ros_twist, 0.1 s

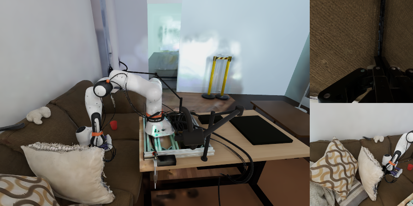R 508 4 19, -7 -2 -100, 85 51 -7, 6. Camera 77 950 992, -8 -90 -43, -100 9 0

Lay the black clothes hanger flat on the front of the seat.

twist: {linear: {x: 0.046, y: -0.059, z: 0.002}, angular: {x: 0.00, y: 0.00, z: 0.18}}
gripper: {position: 0.000}
